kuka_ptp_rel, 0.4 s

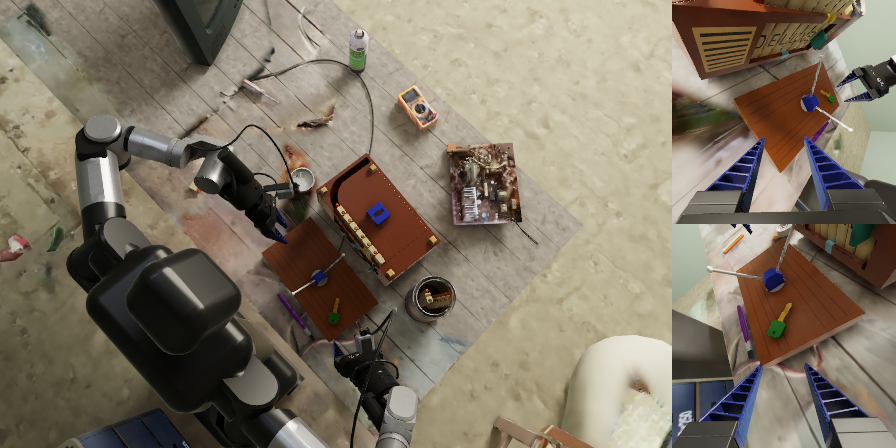R joints -61 -107 103 -113 12 -38 -11, 221 -273 48, 14 73 -67, 83 -46 -32, 62. L joints -47 71 -49 -123 92 47 66, 309 45 103, 10 -70 -71, -52 -64 56, 59. Camera 210 -256 1451, 15 16 -97, 70 -71 -1

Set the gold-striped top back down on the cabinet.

R: GRIP(62.3)
L: PTP_REL {A1 13.06, A2 3.66, A3 -0.42, A4 -1.36, A5 0.02, A6 -9.45, A7 35.46}
L: GRIP(69.7)
